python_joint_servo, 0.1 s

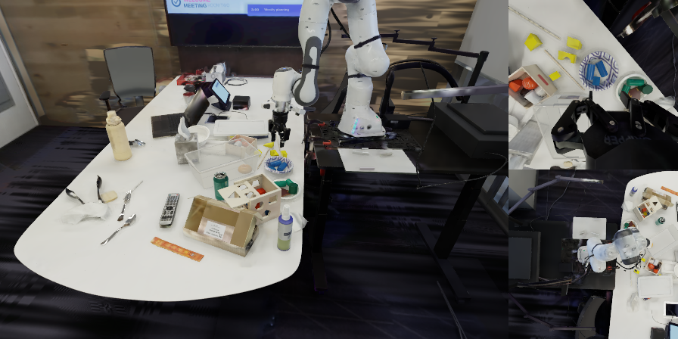R joints 14 18 5 -157 13 178 -31, 374 118 164, 4 5 -100, -58 81 2, 66. Camera 416 1377 838, 5 -83 -55, -100 -5 0
arm.servo_j([0.241, 0.313, 0.085, -2.742, 0.235, 3.113, -0.548])
arm.gripper.move(0.066)

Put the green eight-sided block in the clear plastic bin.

arm.servo_j([0.419, 0.397, 0.064, -2.694, 0.076, 3.125, -0.667])
